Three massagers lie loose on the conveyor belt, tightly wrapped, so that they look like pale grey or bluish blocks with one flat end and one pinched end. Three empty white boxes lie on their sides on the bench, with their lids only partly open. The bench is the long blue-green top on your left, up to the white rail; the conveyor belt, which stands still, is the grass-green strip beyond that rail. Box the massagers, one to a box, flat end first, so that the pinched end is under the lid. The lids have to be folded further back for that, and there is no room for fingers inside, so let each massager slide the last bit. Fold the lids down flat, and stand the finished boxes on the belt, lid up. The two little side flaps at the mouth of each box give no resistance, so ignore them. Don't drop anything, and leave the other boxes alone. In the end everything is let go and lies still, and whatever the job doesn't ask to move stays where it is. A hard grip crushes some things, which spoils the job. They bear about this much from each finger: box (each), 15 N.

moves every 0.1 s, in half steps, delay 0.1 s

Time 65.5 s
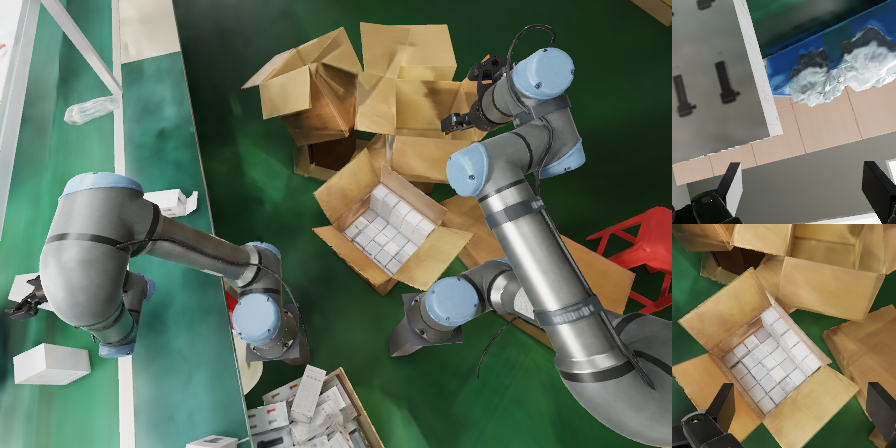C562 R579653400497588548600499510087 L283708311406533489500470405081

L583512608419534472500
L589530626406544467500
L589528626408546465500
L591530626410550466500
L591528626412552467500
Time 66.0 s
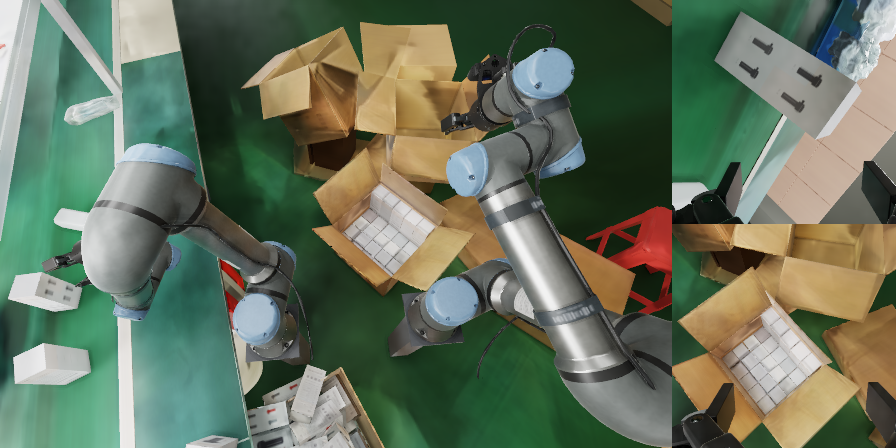C562 R579653400497588548600499510087 L303713337413548490463423447080

L591530626414558468500
L589528626416560466500
L589528626420564468500
L589526628422566468500
L591526628425572467500
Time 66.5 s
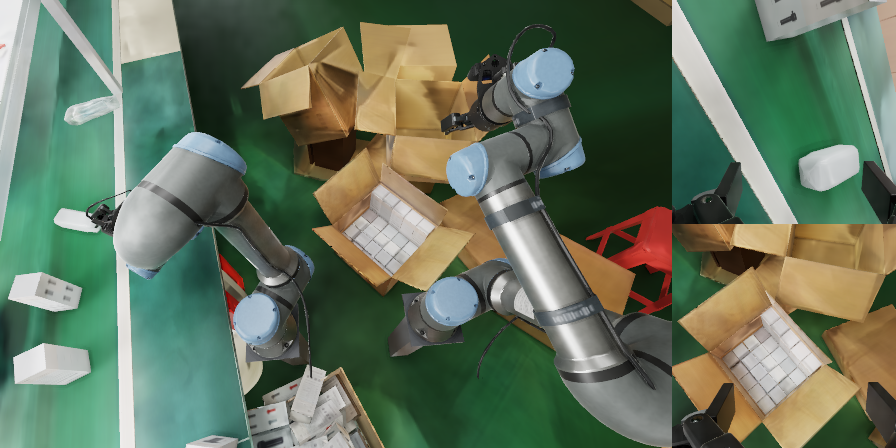C562 R579653400497588548600499510087 L324720365424564490436428526080

L591526628427574468500
L591528628431576468500
L589528628433578468500
L581528614440574471500
L574524605450568475500
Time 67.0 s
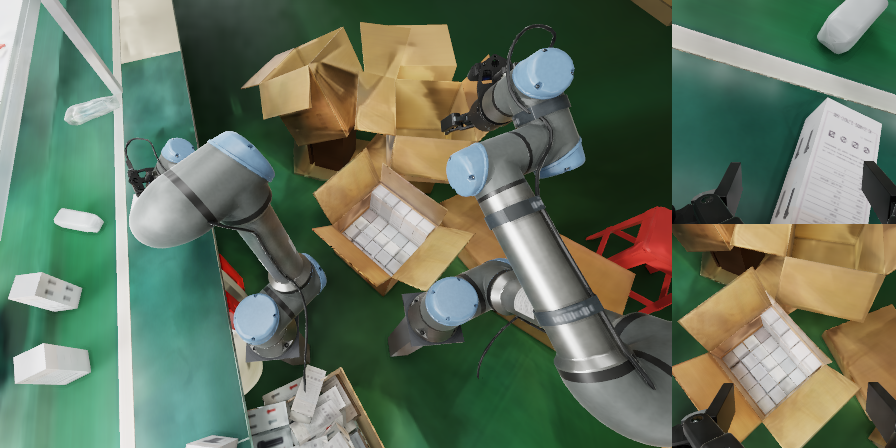C562 R579653400497588548600499510087 L342726391436576492455471585080

L550518572466548483500
L534512551479532488500
L514506520491514495500
L507502511497506497500
hold
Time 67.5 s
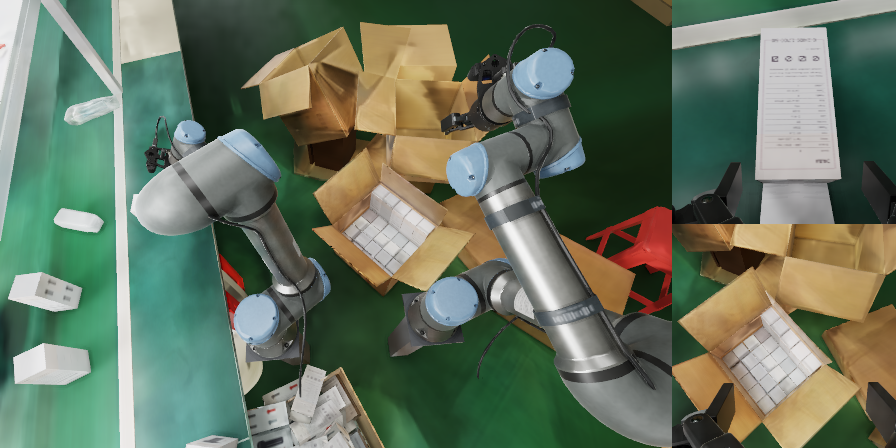C562 R579653400497588548600499510087 L354730407444583493488500599080

hold
hold
hold
L492506499500500500506
L488514498500500500506
L475532497501500498506
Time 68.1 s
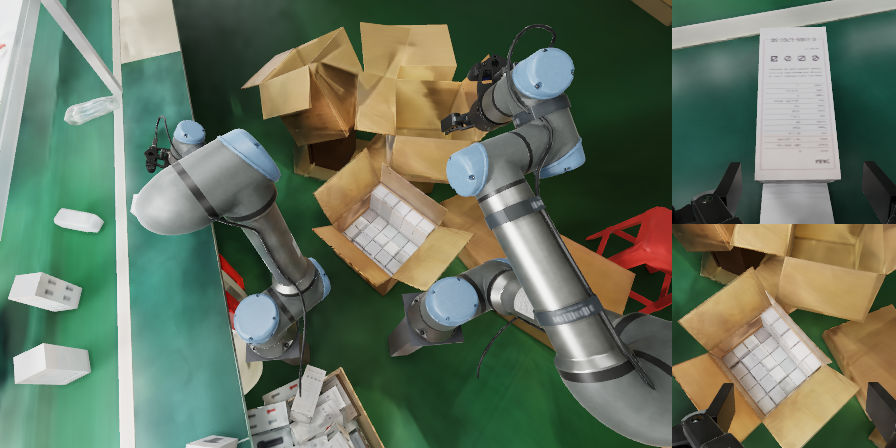C562 R579653400497588548600499510087 L353731407444583493488501599083

L468546494501500496500
L464554493
L466552494
L470548495
L472546496
